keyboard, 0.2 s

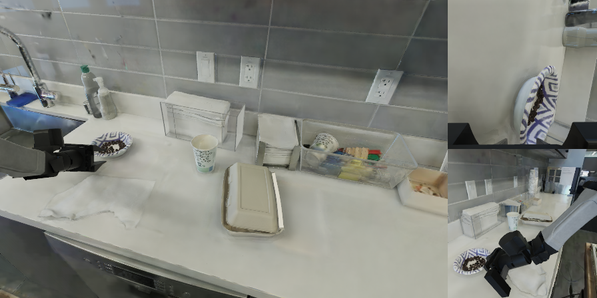R -409 527 624, 3 54 84, 3 -84 54, 38. Camera 564, 1 62 79, 100 -2 0

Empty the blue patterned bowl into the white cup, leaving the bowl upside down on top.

> r1 s1
